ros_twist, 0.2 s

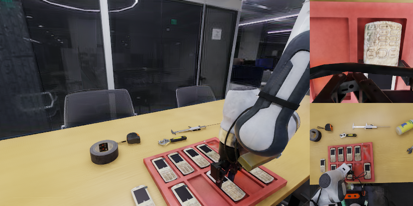R 346 46 33, -1 0 -100, 0 100 0, 55. Camera 67 458 473, 86 -40 -31, -42 -91 0

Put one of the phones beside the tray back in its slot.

twist: {linear: {x: 0.000, y: -0.005, z: 0.000}, angular: {x: 0.00, y: 0.00, z: 0.00}}
gripper: {position: 0.046}
